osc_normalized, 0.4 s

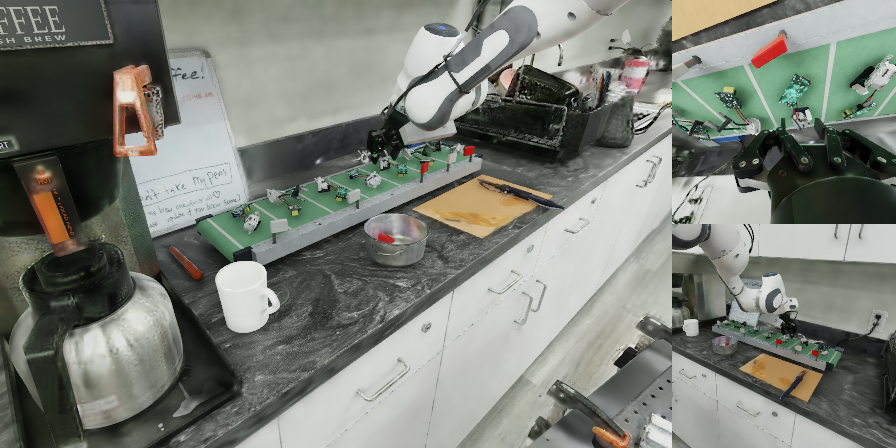R 801 26 77, 46 -3 -89, 5 100 0, 55. Camera 46 625 425, 75 -45 -49, -52 -86 -1

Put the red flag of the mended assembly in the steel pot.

[-0.368, -0.118, 0.210, -0.030, 0.240, 0.462, -0.24]
